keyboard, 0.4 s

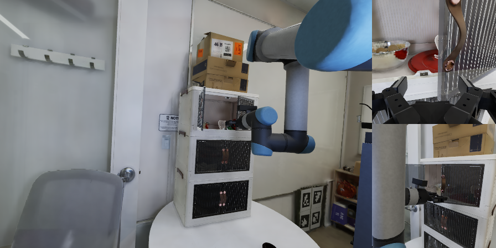R 282 16 862, -12 18 98, 99 0 12, 80. Camera 628, 0 3 100, 100 -6 0

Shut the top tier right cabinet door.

> a6 w12 q3 x1
